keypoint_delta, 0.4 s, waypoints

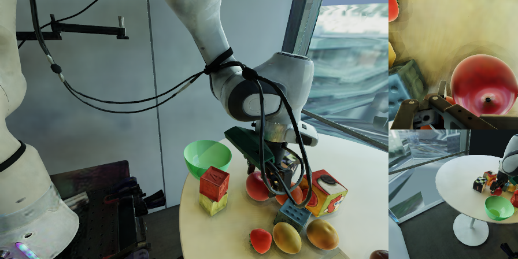R 195 388 383, -1 100 0, -37 0 93, 87. Camera 429, 1 48 87, 100 -2 0

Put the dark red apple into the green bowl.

R499498499498499504502500496
